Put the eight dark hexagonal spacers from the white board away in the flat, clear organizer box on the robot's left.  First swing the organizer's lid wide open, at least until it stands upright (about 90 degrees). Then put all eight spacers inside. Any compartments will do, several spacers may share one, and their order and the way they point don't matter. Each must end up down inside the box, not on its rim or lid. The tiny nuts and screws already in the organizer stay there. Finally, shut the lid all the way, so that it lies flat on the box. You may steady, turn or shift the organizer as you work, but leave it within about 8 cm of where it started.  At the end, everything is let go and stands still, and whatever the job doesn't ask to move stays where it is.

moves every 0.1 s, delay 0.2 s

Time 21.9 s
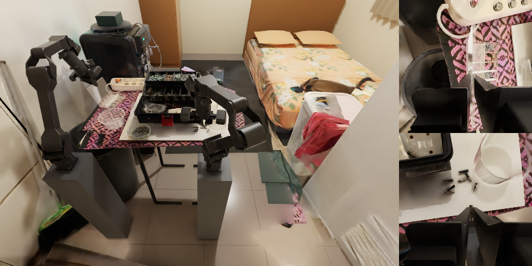C545 R504640406505596526599498486004 L357634481532594514593472476001

R500485502
R500486504
R500486505
R500489504
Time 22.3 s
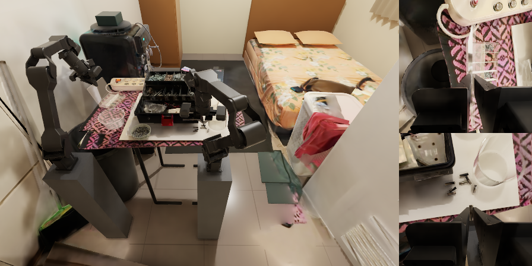C545 R504635407505596527599498486004 L357634481532594514593472476001

R499495502
hold
hold
hold
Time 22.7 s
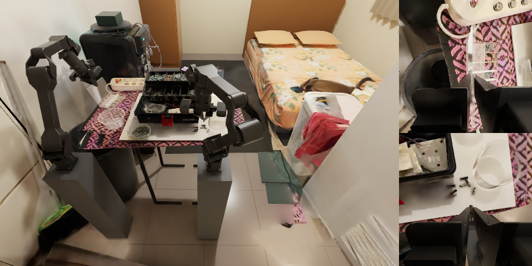C545 R504632408505596527599498486004 L357634481532594514593472476001

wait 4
R499499502501499500496
R494496509502497500496
R487491518503494501496
R479486528504491501496
R471484536506488501496
R463482543507485502496
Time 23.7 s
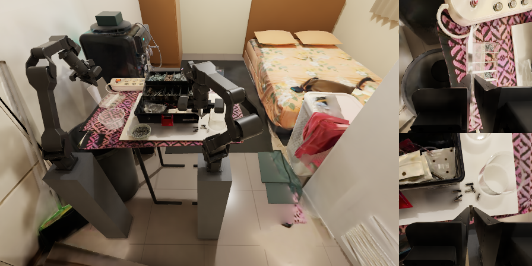C545 R501630413503595530600500491004 L357634481532594514593472476001

R456481549508483502496
R448482554509482502496
R440483557511480502496
R434487557512479502496
